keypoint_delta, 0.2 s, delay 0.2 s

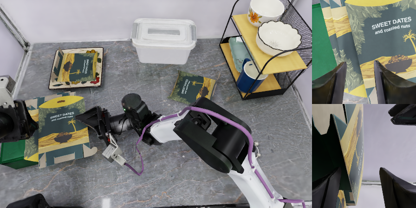R -232 604 268, -96 8 -26, -9 -100 0, 56. L -365 539 234, -3 73 68, 100 -2 7, 37. Camera 707, 0 87 49, 100 1 0

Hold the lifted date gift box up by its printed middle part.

R500501502497504506498495505 L503471495511490510501487516
